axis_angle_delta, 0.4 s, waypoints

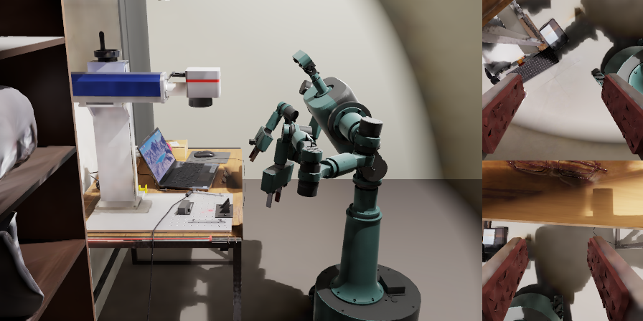R 536 -234 100, 49 0 -87, 0 -100 0, 36. L 513 290 114, 12 -9 -99, -65 -76 -1, 50. Base. Head 0 39. Camera 762 1865 855, -8 -94 -34, -100 8 0

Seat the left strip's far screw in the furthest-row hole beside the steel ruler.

right position: 0.0 0.0 0.0; gripper: 3.4
left position: 0.0 0.0 0.0; rotation: 0.68 -0.35 -0.65 0.1; gripper: 5.0
base: 1.6 1.2 -1.1
head: 0.0 -0.1
